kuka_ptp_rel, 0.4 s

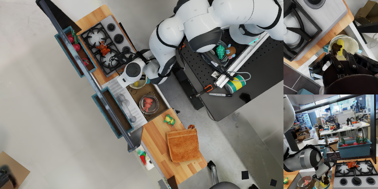R joints -22 66 7 -97 -24 165 -45, 587 -123 -21, 3 -1 -100, -76 65 -3, 46. Camera 627 10 1473, -2 -1 -100, -84 55 1

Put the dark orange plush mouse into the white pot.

PTP_REL {A1 -2.91, A2 -10.50, A3 2.29, A4 -9.12, A5 -2.81, A6 -0.16, A7 -4.27}
GRIP(46.6)
